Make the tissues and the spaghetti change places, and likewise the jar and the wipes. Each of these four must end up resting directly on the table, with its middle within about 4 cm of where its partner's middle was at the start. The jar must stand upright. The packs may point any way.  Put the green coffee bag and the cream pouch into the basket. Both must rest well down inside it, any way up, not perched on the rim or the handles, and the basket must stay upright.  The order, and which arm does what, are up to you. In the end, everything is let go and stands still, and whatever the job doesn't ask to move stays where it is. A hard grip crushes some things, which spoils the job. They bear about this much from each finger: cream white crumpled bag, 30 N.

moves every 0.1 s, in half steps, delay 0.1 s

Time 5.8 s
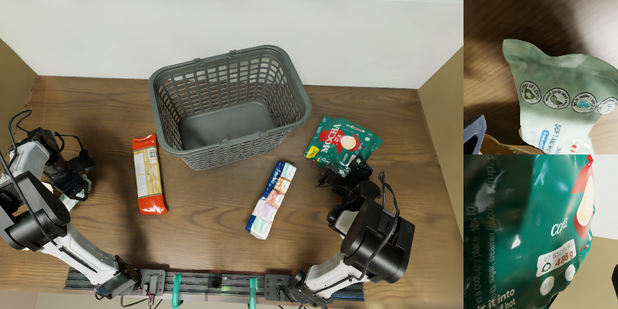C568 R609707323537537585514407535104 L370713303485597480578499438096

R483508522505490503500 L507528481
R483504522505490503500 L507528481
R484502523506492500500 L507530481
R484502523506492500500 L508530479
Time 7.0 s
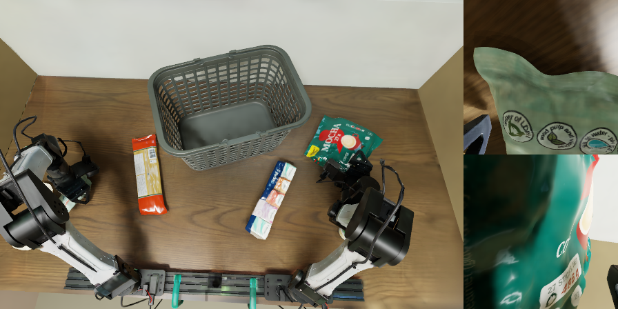C568 R611707329536533587512406531091 L370719300486597479578498438082

R481502506501492504484 L505506494499502498484
R487504504501494504484 L503502497500500500484
R492504500501496502484 L505500496499500498484
R494504500499498502484 L505500496499500498484
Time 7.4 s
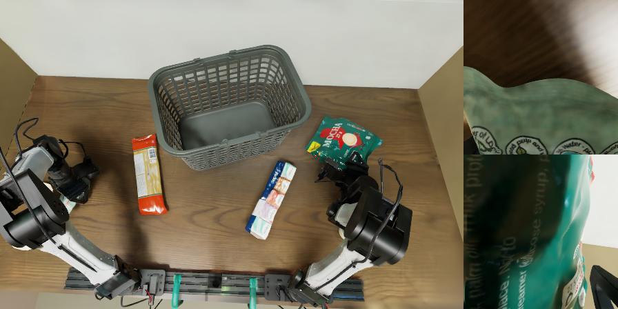C568 R609707330533533588512405530069 L370720300485597479578498437061

R496502499498500501484 L505500496499500498484
R498500499500500500484 L505500496499500498484
R498500499500500500484 L503500497499500498492
R498502499498500501484 L503500497500500500492
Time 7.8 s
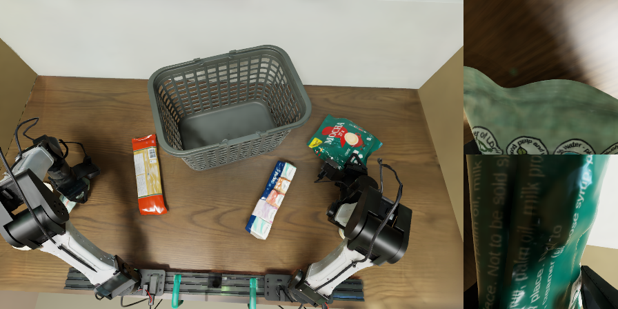C568 R609707330533532589512405530054 L370720300485597479578498437059

R498502499498500501484 L504500499500500500492
R498502499498500501492 L503500497
R498500499500500500492 L503500497
R498502499498500501492 L503500497
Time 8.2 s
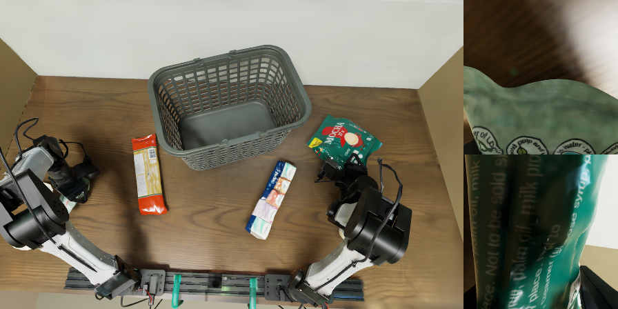C568 R609707330533532589512405530054 L370720300485597479578498437059

hold
hold
hold
hold
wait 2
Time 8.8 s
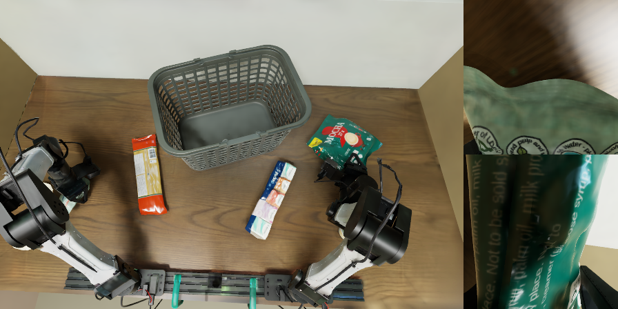C568 R609707330533533589512405530054 L370720300485597479578498437059

hold
R500472500 L514494506
R501442502 L525488514
R505412503502498499490 L535482521
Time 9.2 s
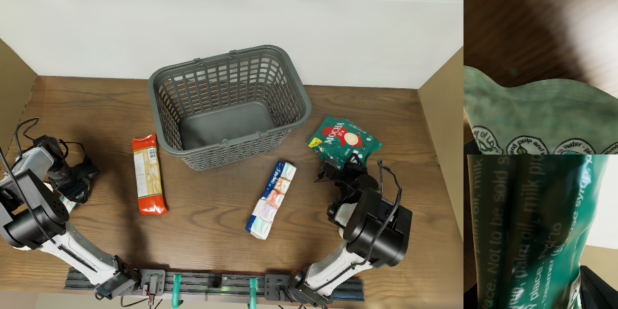C568 R608707329532536588514407533054 L370720300485596478578498438059

R510392507503496497490 L544476529
R517368516509494495490 L542472538505498503490
R526372524518496489490 L529472533507496504490
R530350533523494485490 L527466534509494504490
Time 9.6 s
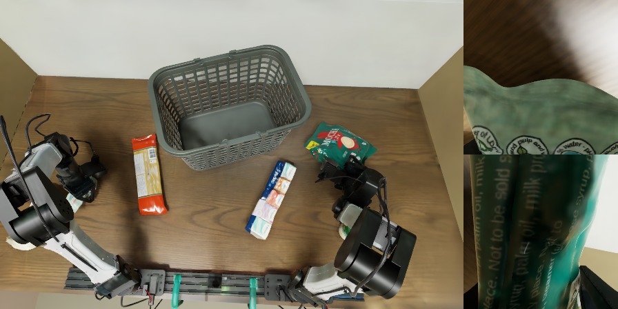C568 R604702326526550583521413546054 L378719301487596475577494436059

R534338532519494488490 L533460534512494505490
R534354530523496485490 L525462534512496505490
R538340531527496484490 L530456537514496506490
R537360527523496485490 L522456531514496504490
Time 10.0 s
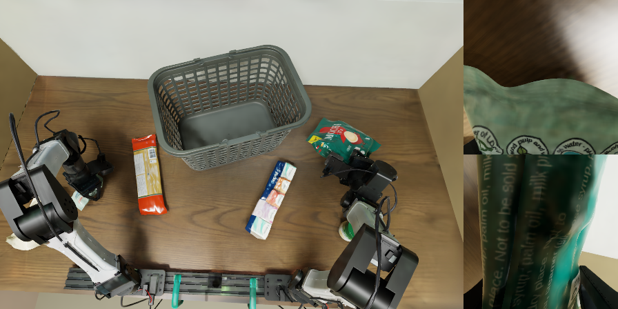C568 R604693327523553582521415549053 L382718302487596473578493437059

R533350521519494488490 L530454525514494506490
R532364524523496485490 L523460522514494504490
R530346525523494485490 L531458514512492505490
R530334523519494486490 L540458507512492505490
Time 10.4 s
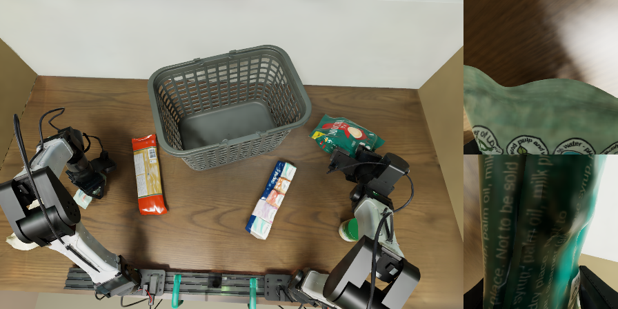C568 R604686327519556580523418552053 L386716303487596475579495438059

R530350523523494485490 L534462509511494503490
R532358524528496481490 L523466514513494502490
R524358518523494485490 L526466509511492503490
R518348513516494489490 L538464501511492503490
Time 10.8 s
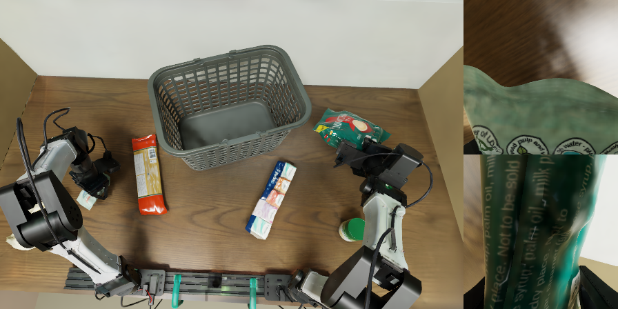C568 R604677328516559579522420555053 L390714301487596475580495440059

R522352519523494485490 L533464507512494505490
R523334522527494484490 L535462506514492504490
R521358515525494484490 L527468507511492503490
R514350513521492486490 L535466500511490503490
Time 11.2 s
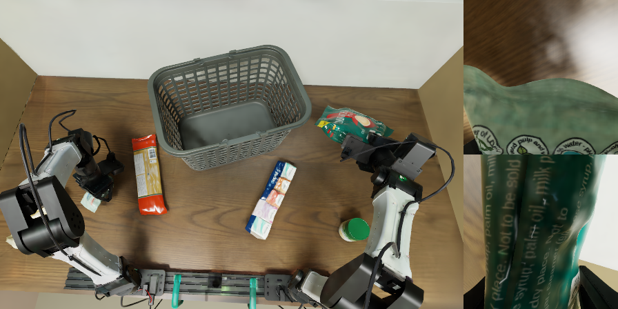C568 R603666329512562577523422559053 L395712299487596476582496442059

R508340512519492486490 L541466498513490502490
R510358514523494485490 L534468503511492503490
R510354520525492484490 L536468502513492500490
R506384513518494489490 L528472504511492501490
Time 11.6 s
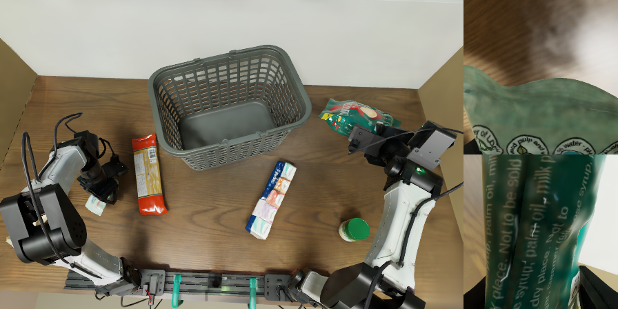C568 R603655328510563577521423561053 L400710296487596476583497444059

R496372516518492489490 L537470499511492501490
R489368520517490487490 L543468498511490503490
R479366521513488488490 L550466494511488503490
R486384523515490487490 L539470499513490502490
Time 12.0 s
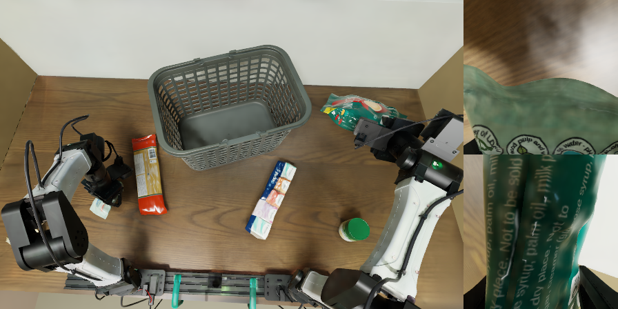C568 R600643327508565575520425563053 L405709294488596477584497446059

R482388524517492487490 L539472499513488500490
R473394521513492488490 L543474496511488501490
R463388521513492488490 L552472493511488501490
R477398521517494487490 L541474498511490501490
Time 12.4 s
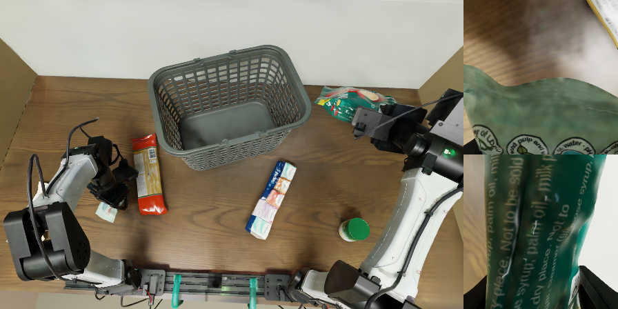C568 R591631329503568574515427567053 L412707290488597477586499450059

R475402520518496489490 L543474496513488500490
R466412518514498492490 L546476493512486499490
R452410522512496492490 L555476488510486499490
R471422521517498493490 L541478496510488499490
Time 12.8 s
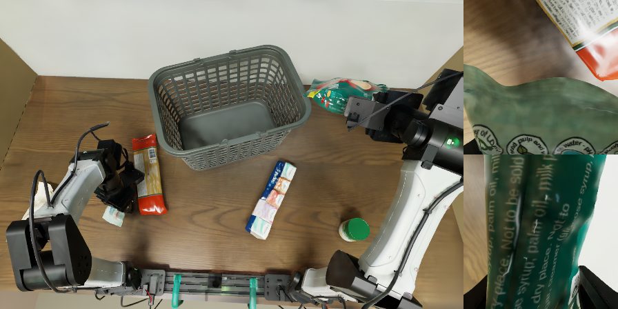C568 R582622330500569573510428568053 L419705287489597478588499453059

R469428524518498497490 L542480494510488499490
R461436524515498502490 L545480491510488499490
R444436531514496506490 L554480486510488499490
R434448538518492513490 L556482484512484499490
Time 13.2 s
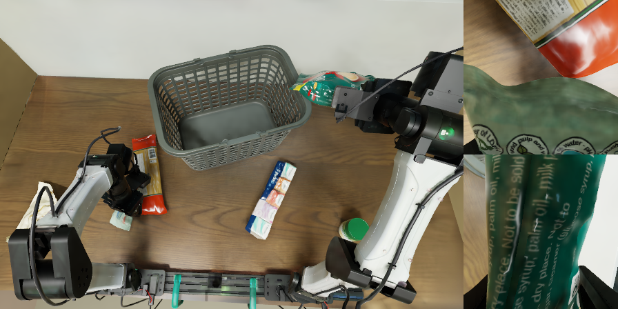C568 R574618332496569573508428569053 L424704284490597479589500455059

R433458542520492519490 L557484481512484499490
R433468542517490524490 L557484481510482499490
R428482544514488527490 L557484481510482497490
R424494547514486527490 L557486481510482497490
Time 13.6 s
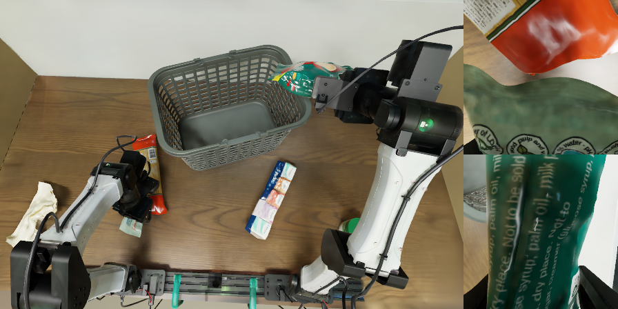C568 R561615337485565574510426567052 L433704279490598481591501460058

R423502543512484528490 L558486479510482497490
R421494521511486516490 L559486481510482497490
R416470504516488506490 L559488481507480496490
R413454496522490498490 L559488483507480496490
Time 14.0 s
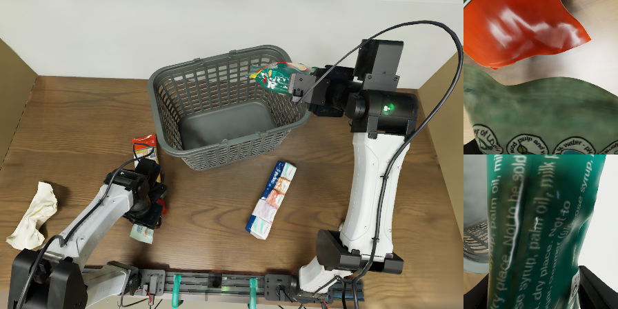C568 R546625344472567569510431571052 L442704275491598482593502464058

R421448488522494483490 L566488483505478496490
R432446482521498471490 L572486483505478496490
R456446486520504469490 L561486488505478494490
R463450494519502465490 L565486495505476494490
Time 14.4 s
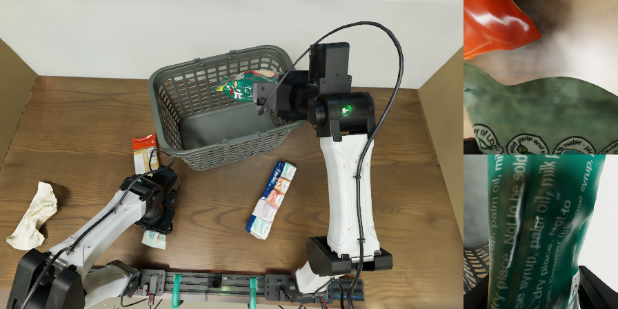C568 R531627341472571565498432573052 L450704271492598482595502468058

R465460508517502464490 L573486499505476494490
R472476519513502467490 L570486504503480495490
R475506535507500475490 L572484517504478493490
R481522543503498482490 L576482524504480493490
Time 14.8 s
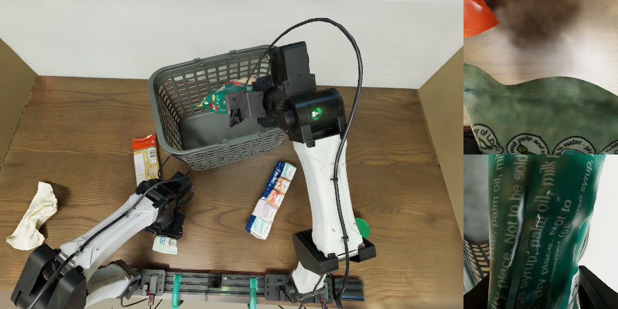C568 R519628337481577561481436575052 L458705268493597479597502477058

R481526543500496487490 L580482524504480493490
R480530545499492496490 L583484526504482493490
R479534550499490504490 L585486525504482493490
R479536550498490509490 L585486525502482493490
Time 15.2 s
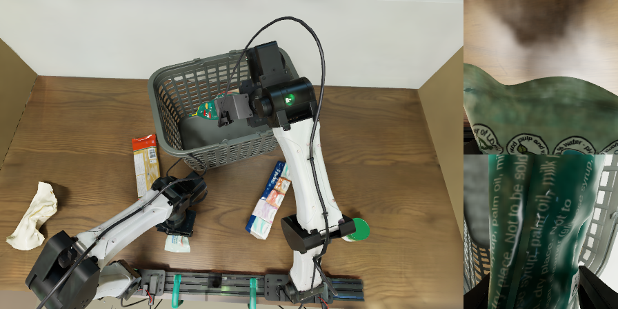C568 R516639341484583553475445580052 L466705268494597477598502482058

R479540550496488516490 L584488523502482493490
R478548554495486520490 L584490523502484493490
R481552556494486523490 L585492521502484493490
R489560555490488524490 L585498521502486493490
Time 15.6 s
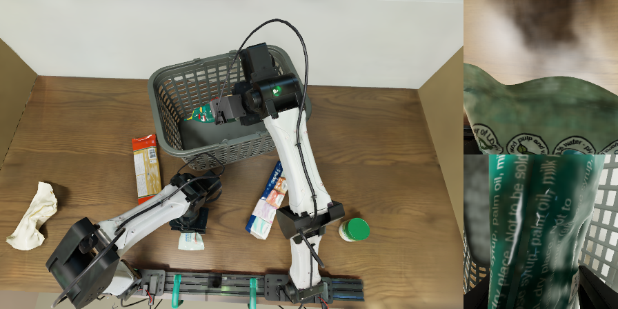C568 R510650346475587544473451583052 L476706270494596474599503489058

R493568554490488524490 L583502519502486493490
R491566555491488526490 L580504518500486494490
R492566550491488526490 L570512517502488493490
R493560546493488525490 L559518516504490493490
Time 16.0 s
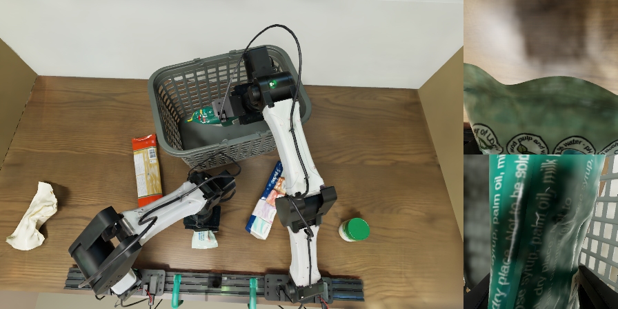C568 R509665351467589532473459587052 L485710271495596472600503494058

R494548543495490524490 L546518514503492495490
R496536537498492521490 L541514511503494495490
R499524534501494516490 L534512511503496495490
R500510529506496513490 L532508509504498493490
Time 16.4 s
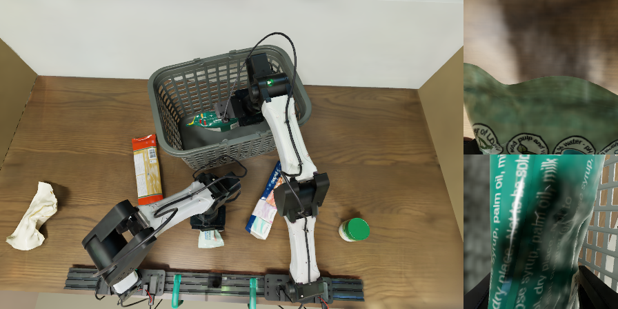C568 R507676353461589523473465589052 L487715272496596472600503497058

R502504527508496512490 L528506509504498493490
R505504526507496510490 L524506505
R507504523505498511490 L517508501
R507504523507498510490 L514510498
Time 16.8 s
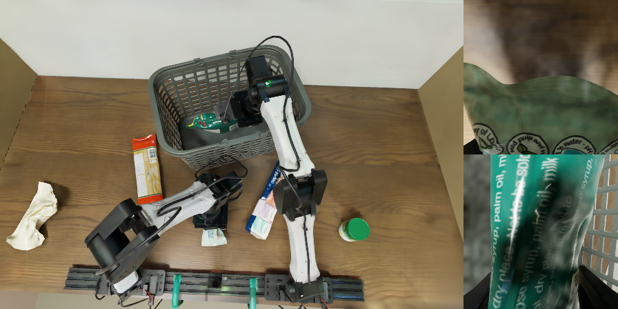C568 R507678354460589522472465589052 L489716273499596473600501497058

R509510522505498509490 L514510498
R511508522505498509490 L514510498
R508502521505498509490 L514508498
R510502520505500509490 L514504498
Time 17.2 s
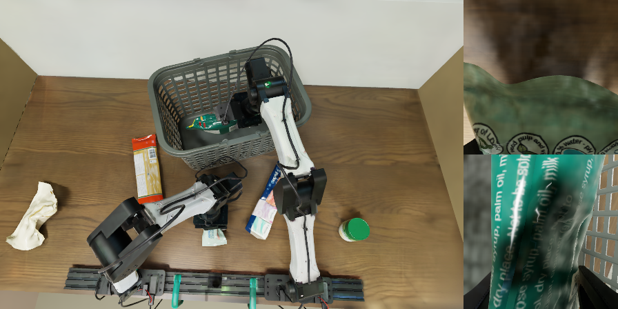C568 R507680354459589521472465589052 L489718273498596473600501497058

R510502520504500507490 L514500498
R510502520504500507490 L514500498
R510500520506500507490 L514500498
R510500520506500507490 L515498500
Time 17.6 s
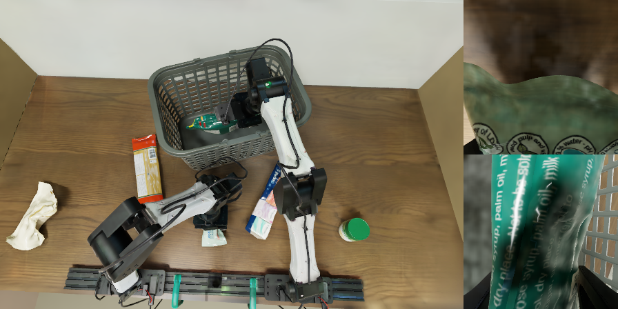C568 R507680354458588521472465589052 L489718273498596473600501497058

R509500518506500505490 L512498499
R508500512 L511498501
R505500509 L509496504
R500498506 L508496506
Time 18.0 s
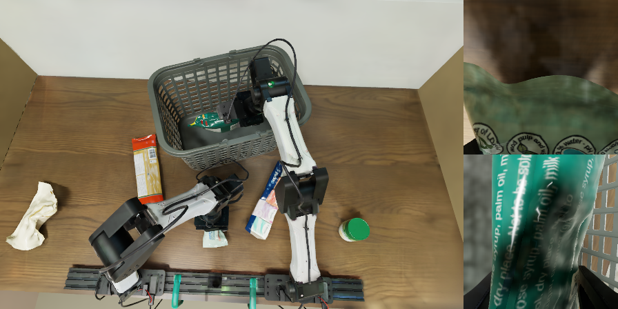C568 R508681356456587522473463589052 L490718272498596473600501498058

R499498504 L506496507
L506496507
L506496507
L506496505
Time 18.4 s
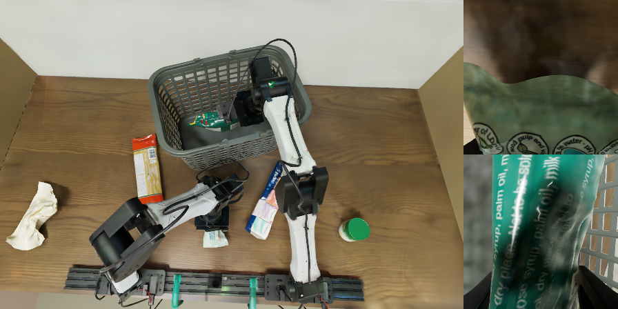C568 R508681357456587523473463589052 L490718272499596473600501498058

L503498503
hold
hold
hold
R500498500500500500540 L501498502500500500538
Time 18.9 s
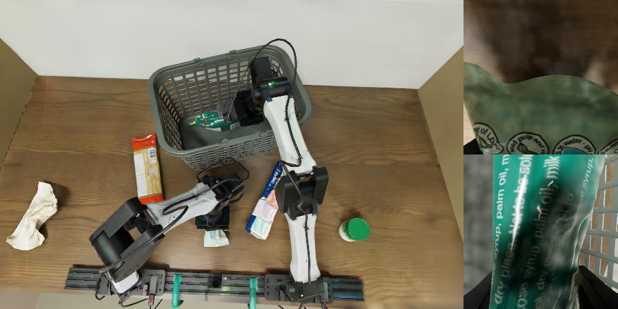C568 R508681357456587523473462589052 L491718273499596473600500498058

R500498500500500500540 L501500502500500500538
R509466495502500501529 L500478506500500500521
R516432491507502502507 L498460509
R515412508514512506500 L501434518
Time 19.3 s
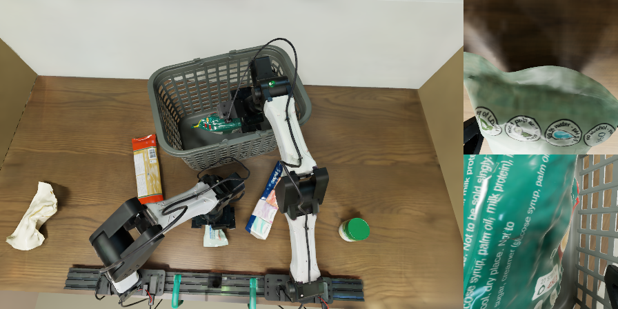C568 R508678356456587523473462589096 L491716273499596473600501498095

R511408524519520509500 L501418525
R502424535518532513500 L485412527508504498492
R499436546520542517500 L466410527512506499492
R503452539512548519500 L440422522520508503489
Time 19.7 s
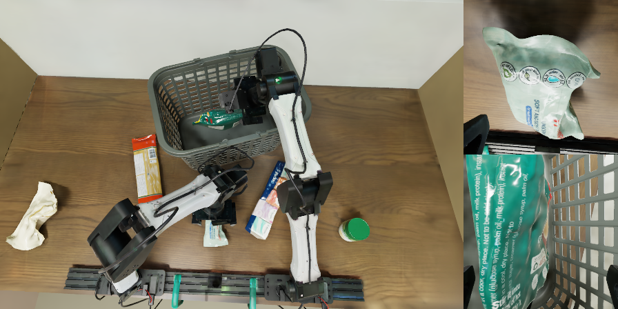C568 R508668364453579540486449585096 L490704275497596471600503497088

R509470524502552520500 L425436520524512503493
R518470513495554520500 L408452514526514509500
R526464505492556521500 L393468504521514515500
R542448486487556520500 L385480500518514520500
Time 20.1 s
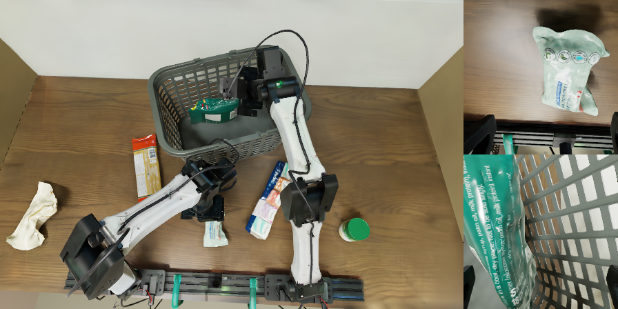C568 R509665369454573551511447584096 L481695277496598482600503493081

R554428472485556521500 L384484501519514522500
R567418459484552517500 L392488500516516520500
R575420449483550513500 L398490501516514520500
R568430453486544508500 L410494499512514519500
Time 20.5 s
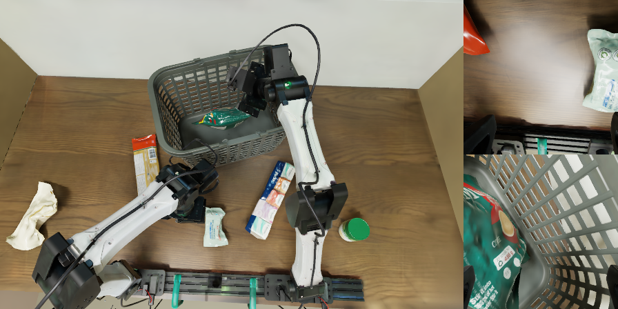C568 R514658365459573554533456584096 L469693278490599490599509489081

R565432452489540505500 L412496499511512518500
R564430448489536505500 L412496499509512518500
R565430445491536505500 L412496499509512518500
R569430442495536504500 L414498498509512518500
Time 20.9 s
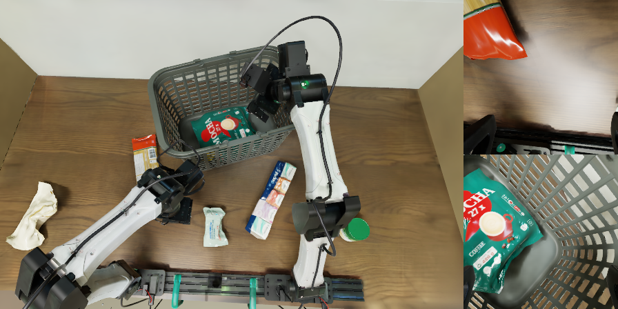C568 R524651356465578551550469581096 L458691279484599498598516485081

R571436435494536502500 L412498497509512518500
R568448432492534500500 L416498498509512518500
R570472427488534501500 L416498498509514518500
R570494427485536500500 L416500499508514519500
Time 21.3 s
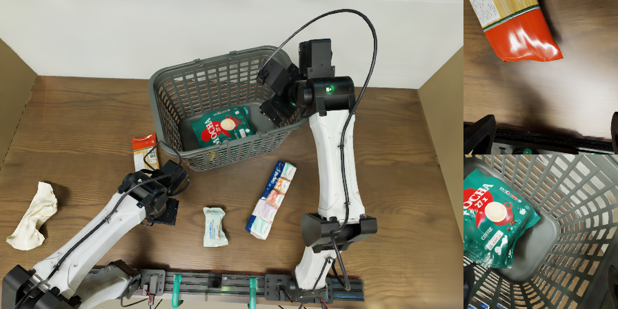C568 R533641348470578555562473573096 L447691280479598503596522483081

R570504425484536501500 L418500499508512519500
R567510424487536500500 L418500497508512519500
R569516421490536501500 L417500495508514519500
R566518426494534500500 L419500495508514519500
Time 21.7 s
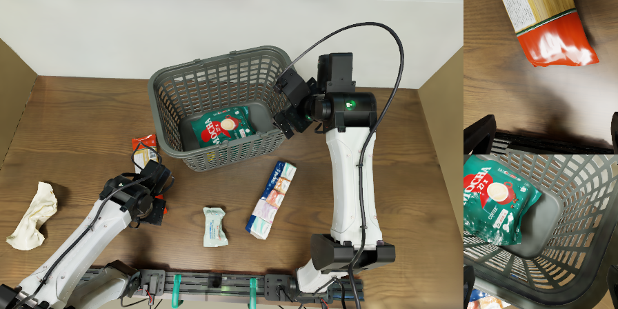C568 R543642336476581553573480565096 L437690281474596509594527481081

R565526429494534500500 L421500492506514519500
R563534430494534500500 L420500490504514520500
R559538433494534502500 L422500490503512518500
R559542433496534501500 L422500490503512518500
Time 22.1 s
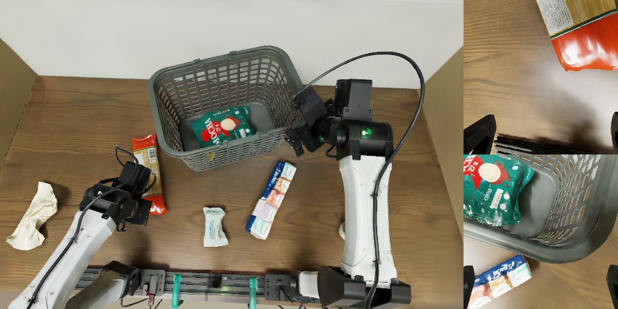C568 R550646327481581555582482555096 L428689282471594515592532479081

R558546433496532501500 L423500487501514518500
R555548432496530501500 L427500486499514519500
R556550434496530501500 L427502484499514519500
R553552432496530501500 L427502484499514517500
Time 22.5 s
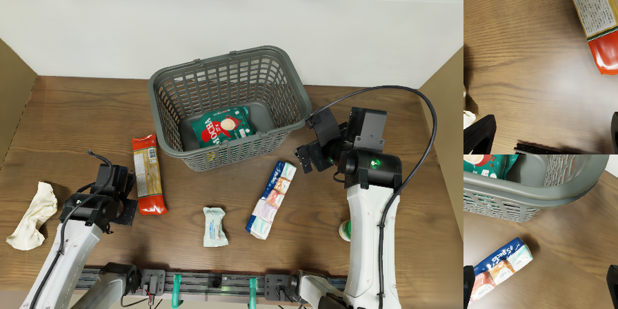C568 R559652318486580558589484542096 L418688284467592521590538478081

R549552433497528503500 L430502481499514517500
R549552433497528503500 L432504480497514518500
R549552433497528505500 L436506479496514516500
R544552435497526505500 L440508480496514514500
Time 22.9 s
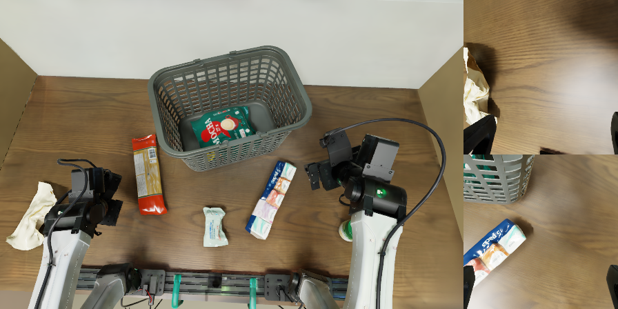C568 R569660307495580560595486527096 L405686284460588527586546478081

R541550434498524507500 L442508481497516511500
R541550434500524506500 L443510483497516511500
R542548436500522506500 L449512482496516509500
R539548434500520506500 L451512483496516509500
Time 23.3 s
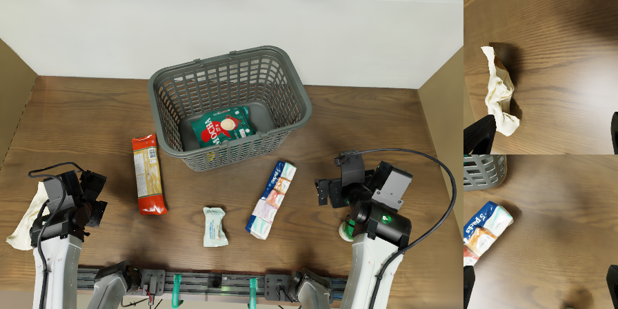C568 R576666298501579562598489513096 L396684284455584530583552478081

R539550434500520506500 L452512485496516509500
R536548437500518506500 L452512487496516509500
R536548437500516506500 L454514486496516507500
R536548437500516506500 L452518487496514507500
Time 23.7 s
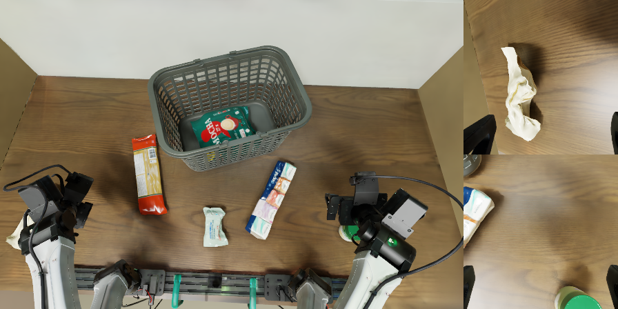C568 R585673286507578562600493497096 L384682284451579536578559477081

R534548440502514506500 L457522488495514506500
R533548440502512506500 L457522488497514505500
R531546441504512505500 L457522488497514505500
R528544446504510505500 L462522490497514505500
